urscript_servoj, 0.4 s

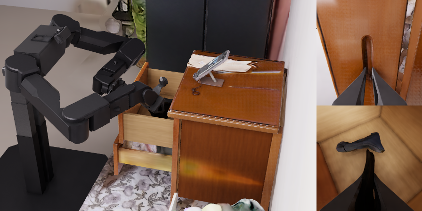R joints -80 35 84 -93 -82 -1 54, 631 -49 359, 33 51 -79, 84 -55 0, 20. L joints 61 -28 -98 127 -25 0 -89, 495 25 355, 97 -21 -14, -13 4 -99, 14. Torso joints 168. Base. Camera 1025 -1737 1509, -19 81 -55, 97 23 0
servoj([-1.4045, 0.6031, 1.4652, -1.6300, -1.4336, -0.0257, 0.9351]) # right
rq_move(203) # right
servoj([1.0725, -0.4929, -1.7153, 2.2231, -0.4419, 0.0068, -1.5564]) # left
rq_move(219) # left
set_torso([0.168])
set_base([0.000, 0.000, 0.0000])

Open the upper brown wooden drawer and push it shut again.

servoj([-1.3994, 0.5971, 1.4712, -1.6264, -1.4336, -0.0304, 0.9333]) # right
rq_move(140) # right
servoj([1.0747, -0.4872, -1.7150, 2.2250, -0.4394, 0.0052, -1.5554]) # left
rq_move(190) # left
set_base([0.000, 0.000, -0.0005])
